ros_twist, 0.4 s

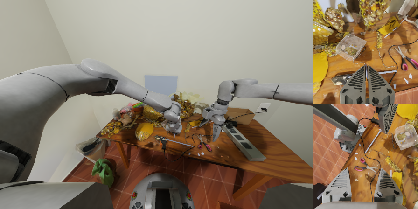R 320 -317 133, -2 10 -99, 96 28 1, 119. L 368 -105 77, 39 -18 -90, -40 -92 1, 6. Base. Camera -121 26 623, 87 2 -50, 1 -100 -1

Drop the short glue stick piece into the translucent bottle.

right_twist: {linear: {x: 0.000, y: 0.000, z: 0.000}, angular: {x: 0.00, y: 0.00, z: 0.00}}
right_gripper: {position: 0.119}
left_twist: {linear: {x: -0.046, y: 0.188, z: 0.057}, angular: {x: -0.46, y: -0.81, z: -0.48}}
left_gripper: {position: 0.001}
cmd_vel: {linear: {x: 0.000, y: 0.000}, angular: {z: 0.000}}
